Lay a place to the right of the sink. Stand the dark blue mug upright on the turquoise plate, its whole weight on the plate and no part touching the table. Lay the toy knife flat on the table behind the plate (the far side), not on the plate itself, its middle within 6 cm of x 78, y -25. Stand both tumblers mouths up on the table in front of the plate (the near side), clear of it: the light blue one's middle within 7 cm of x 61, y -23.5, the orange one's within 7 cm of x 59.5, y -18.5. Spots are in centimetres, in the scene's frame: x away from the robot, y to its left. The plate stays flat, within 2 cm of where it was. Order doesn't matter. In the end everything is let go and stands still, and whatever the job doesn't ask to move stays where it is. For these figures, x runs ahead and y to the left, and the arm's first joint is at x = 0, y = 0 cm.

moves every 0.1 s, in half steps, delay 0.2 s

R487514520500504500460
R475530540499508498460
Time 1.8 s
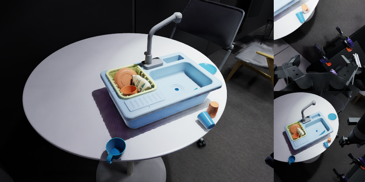C541 R586552322499600497600501495085

R454550574499516496460
R443558594498522494460
R431562612498528494473
R428562615499530492486
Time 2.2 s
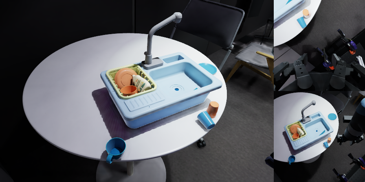C541 R580558331500600497599500489048

R427560618499532492500
R425562619499532492500
R427564618497534493500
R428568615497534493500
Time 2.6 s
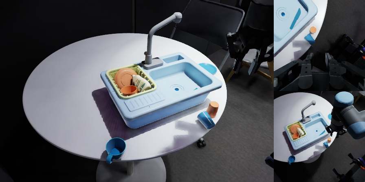C541 R568568352504600497595496470027

R435582606497536493500
R438596598499536492500
R456606567497530493500
R468604545497526493500
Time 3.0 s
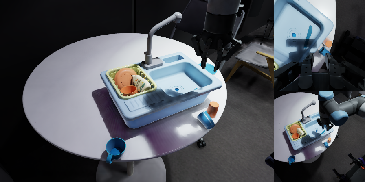C541 R555581373507600494586491450027

R487586516499514496500
R494568507499508498500
R501538497
R500520496
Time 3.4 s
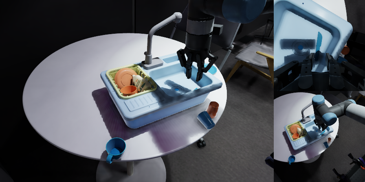C541 R550597381509599493578488438027

R500508496
R500508496
R500506496
R502506495
R501504497
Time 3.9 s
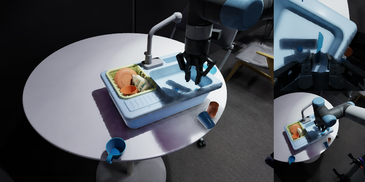C541 R550600381509599493577488438027

R501504497
hold
hold
hold
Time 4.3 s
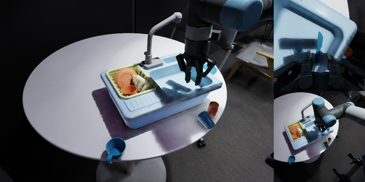C541 R550601381509599492577488438027

hold
R513504506495512487473
R528508510490524476473
R543526515486536465475
R549540515485540463490
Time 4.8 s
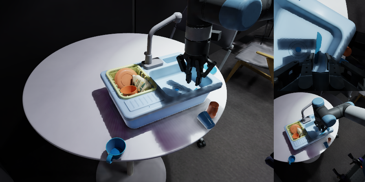C541 R551601381513599490574484435018

R539550510489530472500
R526550507494516485500
R513540499499504496500
R509532501
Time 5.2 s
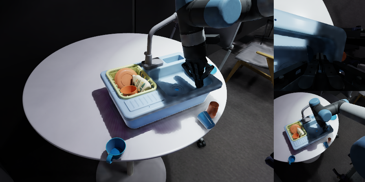C541 R558608383528593478555465424001

R506520500
R504516500
R504508500
R504504500
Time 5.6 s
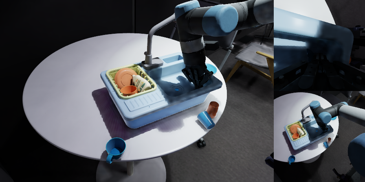C541 R559613382529593477554464423001

R504502500
R503502501
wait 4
R498500505503494501499
R494500511504488505499
R487500520508476510499
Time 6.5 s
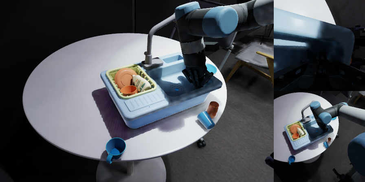C541 R560614383529593477554464424001

R480500525509470512499
R475502529510464515499
R473502530509462516499
R471502531507460519499
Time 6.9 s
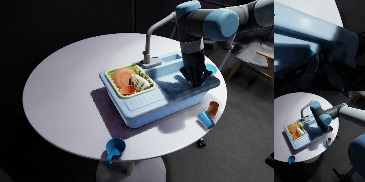C541 R558614386527595486566471431001

R500500500500500500499
R500500500500500500499
R517490483496520491499
R516490481496526491499
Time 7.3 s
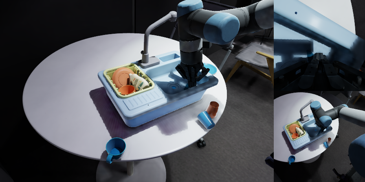C541 R555614391522597493579478442001

R501492497
R497496499
R497494499
R497494499
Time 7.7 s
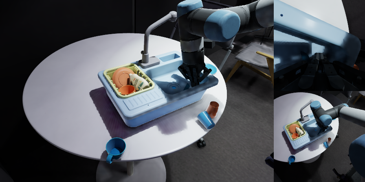C541 R557613388525596489572474435001

R497486499
R496480500501498504499
R483472507503486518514
R473466513506476532511
R468470517507472538524
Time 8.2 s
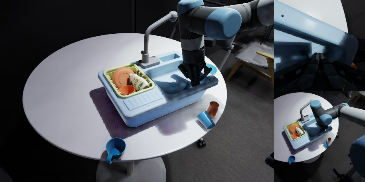C541 R556611388523597490573476436002

R470476516509474537513
R478488511506482526513
R485492506505488517500
R494496502500496506500
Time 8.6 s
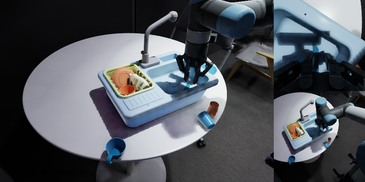C541 R551607391503600496585495448026

R498496501
hold
hold
hold
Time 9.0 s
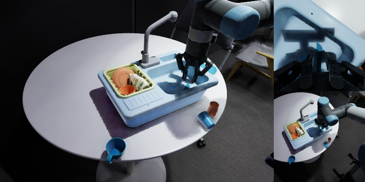C541 R550607392498600496587500450026

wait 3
R500516500
R500534500502502499500
R499542498
R499538498
R499526496
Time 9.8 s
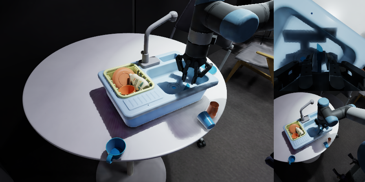C541 R550609392498600497587501450026

R499522496
R499514496
R499512498
R499510498
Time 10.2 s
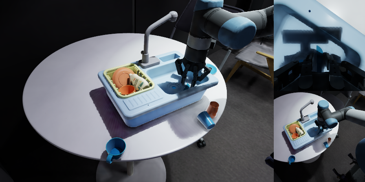C541 R550613392498600498586501450026

R499508498
R497506499
hold
hold
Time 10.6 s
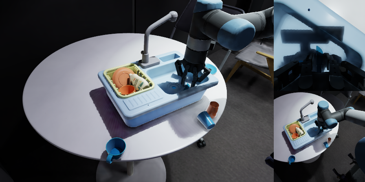C541 R550614392498600497586500450026

hold
hold
R500500500500500500474
R500502500500500500474
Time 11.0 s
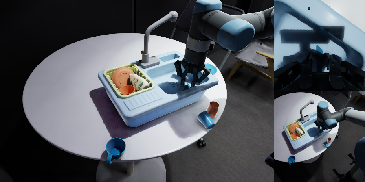C541 R550614392498600497586500450026

R500502500500500500476
R500502500500500500490
hold
hold
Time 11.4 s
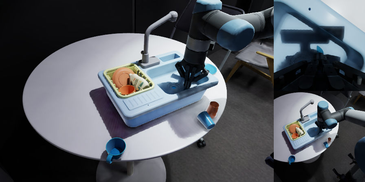C541 R550614392498600498586500450001

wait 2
R499498498
R501496497
R501496497499500498525
R500496500500500500525
R500496500500500500524
R500498500500500500512
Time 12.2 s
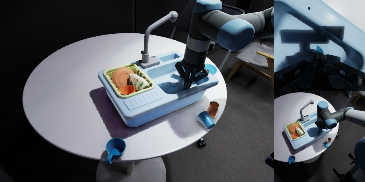C541 R550614391499600497586500450008

hold
hold
hold
hold
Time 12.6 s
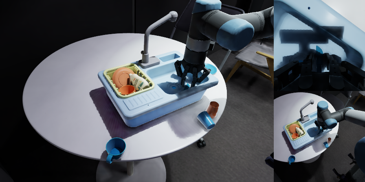C541 R550614392499600497586500450026

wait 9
R500502500
hold
R500504500
R500506500
R500508500
R499508498
R501510497
R501510497
R501512497
R501512497
R501512497
R501510497500500500473
R501510497500500500473
R501508497500500500476
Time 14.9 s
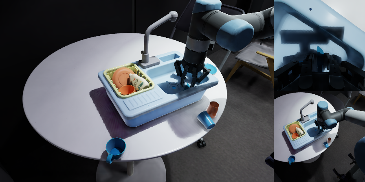C541 R550614392499600498586500450025

R502502495497500499486
R504504494497500499485
R503504497497500499485
R500500500
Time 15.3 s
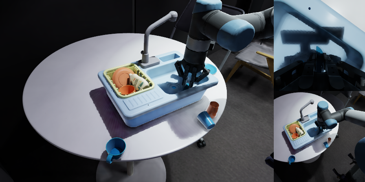C541 R550614392499600498586500450015

R500500500
hold
hold
hold
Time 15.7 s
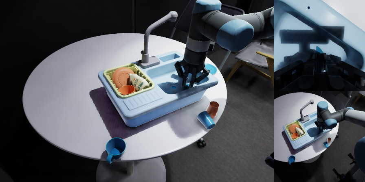C541 R550614391499600497586500450015

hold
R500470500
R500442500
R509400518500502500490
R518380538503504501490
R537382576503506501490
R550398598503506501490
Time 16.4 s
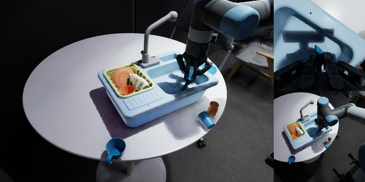C541 R551604392499600497586499449015

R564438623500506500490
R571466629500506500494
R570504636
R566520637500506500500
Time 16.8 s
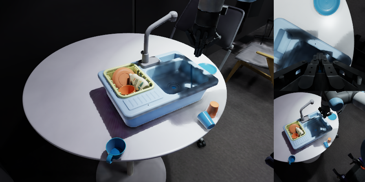C541 R560587410499600497584500446001

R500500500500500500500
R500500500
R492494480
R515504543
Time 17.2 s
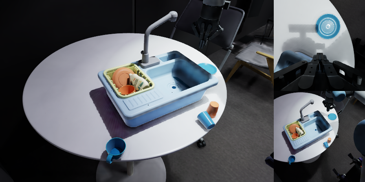C541 R568589428498600497583500444001

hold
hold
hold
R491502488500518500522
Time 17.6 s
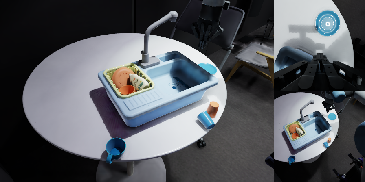C541 R567589425499600497584500445001

R483508474500534500522
R469508456501564497521
R463504446501580497509
R458500439501598497500
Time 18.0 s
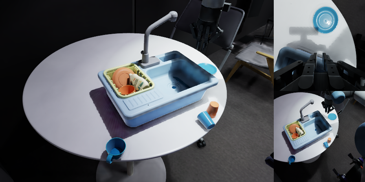C541 R565590422498600497575499434019

R458498439501602497500
R459496441501606497500
R460496443501606497500
R462502444502604499500
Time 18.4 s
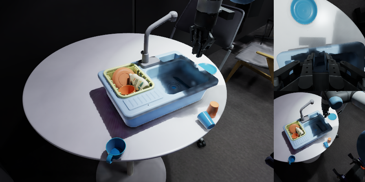C541 R558590412499600498525498403023

R463508446502604499500
R465524451502604499500
R467538455501604497500
R476552467502590499500
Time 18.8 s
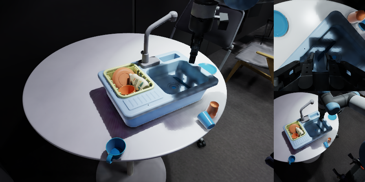C541 R553591403499600499468499405023

R483558474500576500500
R493556488500546500500
R495552493500526500500
R499534498500506500500
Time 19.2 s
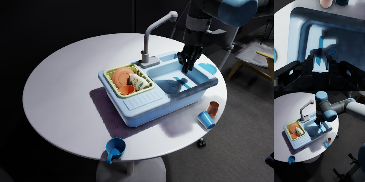C541 R548600397500600500419500442023

R499520496
R499506498
R499506498
R499506498
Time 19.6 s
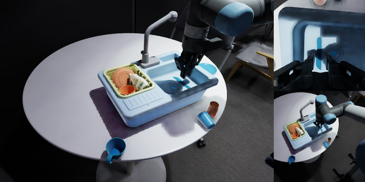C541 R548604396500600501415500448023

R499506498
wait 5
R502516499501500497500
R502532499502500495500
R502540499
